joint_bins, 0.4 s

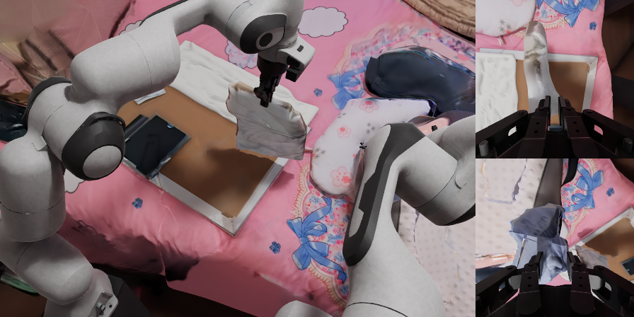R joints -14 -44 -1 -145 16 117 85, 389 -362 423, 33 18 -93, -50 86 -1, 30. L joints -18 22 -18 -80 4 94 23, 541 -28 351, -13 3 -99, -97 22 14, 10. Camera -153 -170 1235, 49 15 -86, 30 -95 0

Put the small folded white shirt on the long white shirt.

133 136 138 131 134 137 137 1 125 151 138 164 121 116 79 0
